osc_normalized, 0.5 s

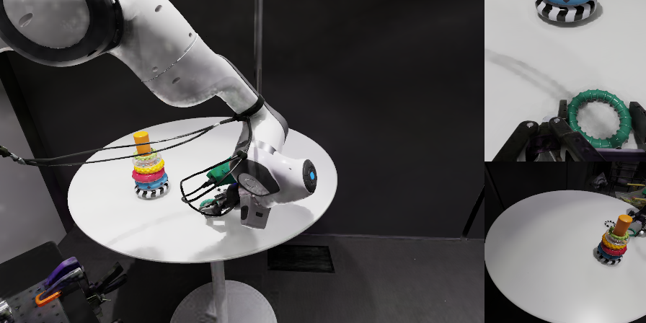R 549 39 11, -16 81 -57, 98 19 0, 64. Camera 170 -488 518, 60 62 -50, 71 -70 -1

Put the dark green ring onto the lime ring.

[-0.009, 0.025, 0.260, 0.000, 0.000, 0.000, -0.16]
